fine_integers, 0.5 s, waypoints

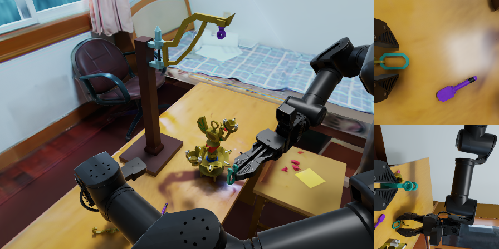R 319 76 180, 29 93 -21, 95 -30 0, 8. L 573 303 19, 5 -8 -100, -96 27 -7, 46. Camera 149 592 760, 43 -66 -61, -84 -55 0
31948,7590,18035,-16054,-11809,-12987,800,57307,30339,1905,18848,-24996,1550,4563

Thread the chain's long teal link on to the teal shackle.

31952,7596,18067,-16041,-11712,-13039,0,57256,30325,1673,18823,-24993,1513,0
